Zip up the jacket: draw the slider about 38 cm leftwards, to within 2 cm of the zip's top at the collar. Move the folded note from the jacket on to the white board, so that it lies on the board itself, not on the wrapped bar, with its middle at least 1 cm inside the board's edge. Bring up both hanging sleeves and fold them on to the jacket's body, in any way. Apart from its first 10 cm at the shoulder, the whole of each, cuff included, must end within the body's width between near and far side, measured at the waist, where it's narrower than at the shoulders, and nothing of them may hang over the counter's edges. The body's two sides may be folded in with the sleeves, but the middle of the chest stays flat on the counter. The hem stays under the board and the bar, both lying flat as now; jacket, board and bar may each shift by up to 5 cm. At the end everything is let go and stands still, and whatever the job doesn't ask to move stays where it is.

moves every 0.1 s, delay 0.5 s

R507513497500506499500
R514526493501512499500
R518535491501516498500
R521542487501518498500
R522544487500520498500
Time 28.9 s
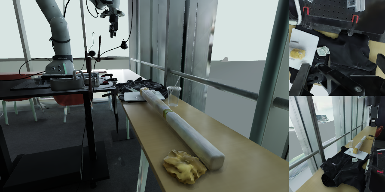C516 R435474600492599490453505588088e342378546

R521542488500519498500
R522542487500519498500
R522542487500520498500
R521540487500519497500
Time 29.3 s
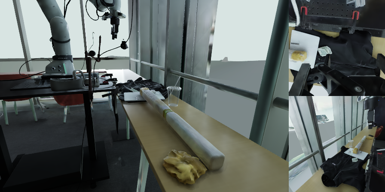C516 R439482599493599492464505593088e345378547

R522541486500520497500
R522542486500520497500
R521540485499519498500
R522542485499519498500
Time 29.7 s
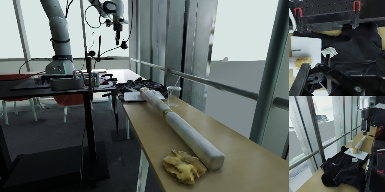C516 R446494596493600494482504598088e353377550

R523543485499519497500
R522541486499518497500
R522542486499519498500
R523542486499520498500
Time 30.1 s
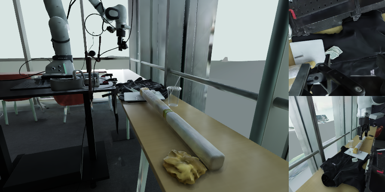C516 R452505593494600497501503600088e363378553

R523539487500519498500
R525540488500519498500
R526542488500519498500
R526540489499518498500
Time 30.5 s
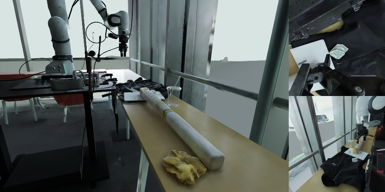C516 R458517590496600499520502598088e373380555

R525543489499518498500
R524545489499519498500
R522544490499518499500
R520546491499517499500
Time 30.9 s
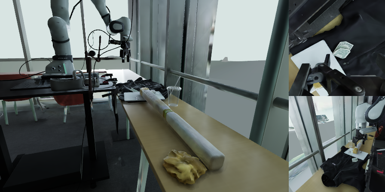C516 R464529587498600500538501592088e384384557

R518547493499517500500
R516546495499516500500
R513536497499512500500
R511531498499510500500
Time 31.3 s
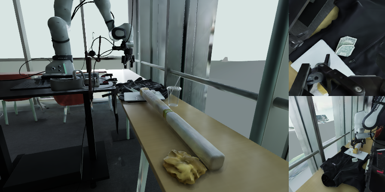C516 R470541583500600501555499584088e395390558

R510526499499509500500
R509522499500509500500
R507520499500508500500
R506517499500507500500
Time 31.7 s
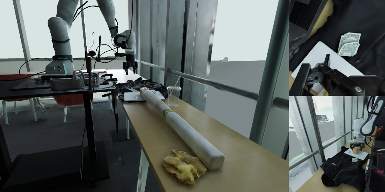C516 R473554581500600500566500575088e405398561

R505515499500507500500
R505513500500506500500
R504512500500506500500
R504512500500505500500
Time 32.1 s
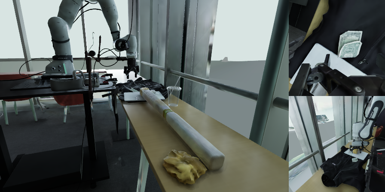C516 R476560580500600500571500570088e410403562

R503511499499505500500
R502508499499504500500
R501506500499503500500
R501503501
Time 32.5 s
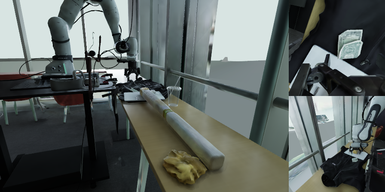C516 R477564580500600500574500567088e413406563

R501502501
hold
hold
hold
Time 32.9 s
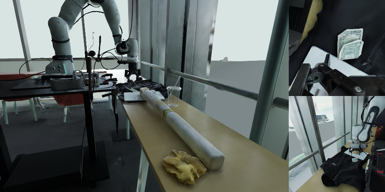C516 R477566580500600500576500565088e414408563

hold
hold
hold
hold
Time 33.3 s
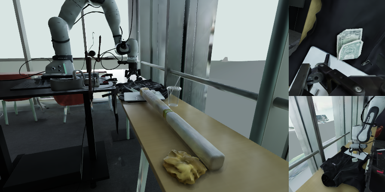C516 R478566580500600500577500564088e414408564

hold
R499513502
R498526504
R498536506501499500500
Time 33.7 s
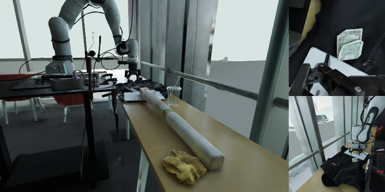C516 R478567580500600500577500564088e415409565

R499540506
R501531505
R502525505
R503520505
R503513505
R502512505
R501512505
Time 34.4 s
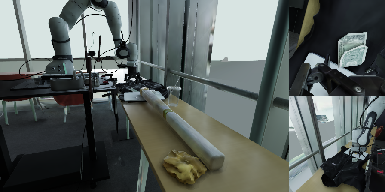C516 R476577580500600499577501564088e419415566

R500512504
R500509504
R500509504
R500509504
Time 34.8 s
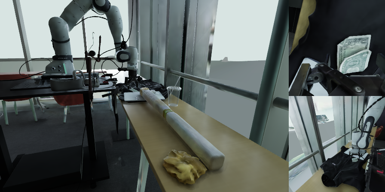C516 R477582580500600499577501564088e422420567

R500510504
R500511504
R500508504
R500505504501498500460
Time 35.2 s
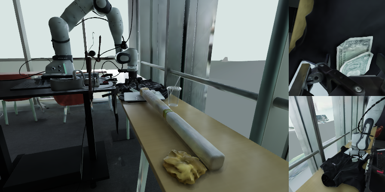C516 R477585581500600499577501564088e423422568

R500502504501498500460
R499501504501499500460
R499500504501499500460
R497501502501499500460
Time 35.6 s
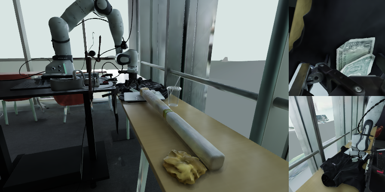C516 R477587580500600499577501564088e424424568

R496502502501499501460
R496502502501499501460
R496502502501499501460
R496502502
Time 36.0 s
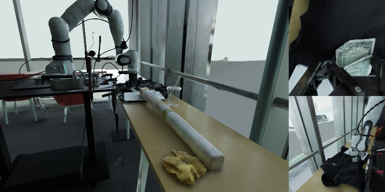C516 R478587581500600500577500564062e424425568

R496502501
R496502501
R496502501
R496502501
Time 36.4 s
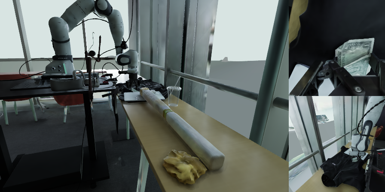C516 R478587581500600500577500564061e424425568

R497502500
R497502500
R497502500
R497502500
R497502500
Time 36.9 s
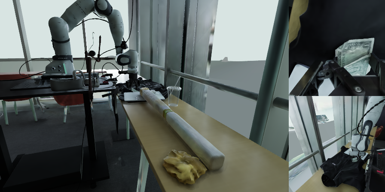C516 R478587581500600500576500565061e424425568

R497502500
R497502500
R497502500
R497502500
R497502500
R497502500
R497502500
R497488500
R498474500
R499462497
R500449492
R499450475499507500490
R497455461499514500490
R494466463499513501490
R492477458499515501490
R492483456499517501490
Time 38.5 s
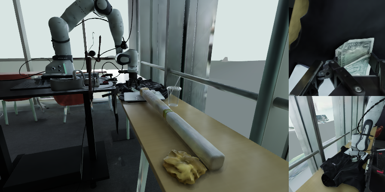C516 R478584582500600501576499565061e423422567

R494486462499515501490
R495486459499516500490
R496486457499518499490
R498485464499516499490
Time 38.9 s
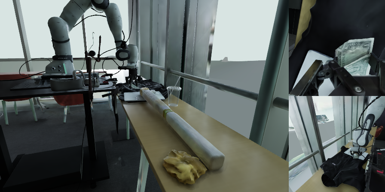C516 R478577573501600501583499556061e420416563

R499490466499515499490
R500494470499514498490
R500494478499512498490
R501500484499508498490
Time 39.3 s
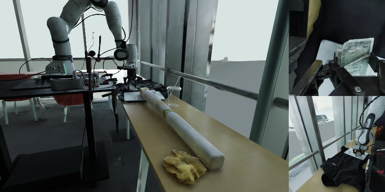C516 R476577562499600501590501544061e421415558

R502505489499505498490
R504508492499504498490
R505510494499504498490
R507508496499503498490
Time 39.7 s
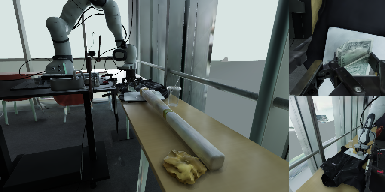C516 R475578553498600501595501533061e421415555

R509504497500503498490
R511503498500503498490
R512502498500503498490
R512503497500503498490
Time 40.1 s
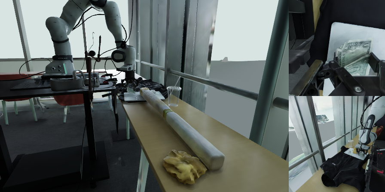C516 R473581551498600500595501531061e422416553

R511504497499503498490
R511502497499503498490
R510502497499503498490
R510502497499503498490
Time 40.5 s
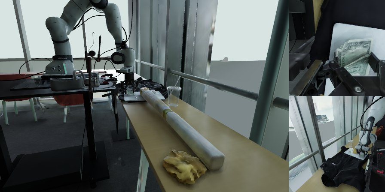C516 R472584551498600500595502530061e424419553

R510502497499503498490
R509502497499503498490
R509502497
R508502497
